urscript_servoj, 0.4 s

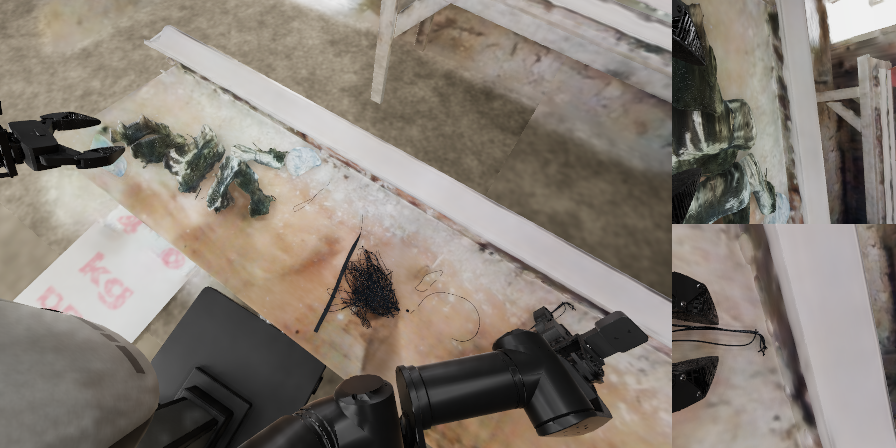R joints -43 -21 -50 -48 42 40 37, 529 -688 14, 60 -26 -75, -40 -92 0, 30. L joints 20 10 30 -155 -14 73 -54, 377 349 191, 80 -18 -57, -25 -97 -4, 92. Camera 247 -292 755, 31 19 -93, 50 -87 -1
servoj([-0.7442, -0.3721, -0.8690, -0.8444, 0.7326, 0.7050, 0.6528]) # right
rq_move(172) # right
servoj([0.3459, 0.1774, 0.5169, -2.7020, -0.2420, 1.2788, -0.9441]) # left
rq_move(0) # left

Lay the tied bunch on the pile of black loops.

servoj([-0.7475, -0.3468, -0.8177, -1.0333, 0.7951, 0.8545, 0.7604]) # right
rq_move(255) # right
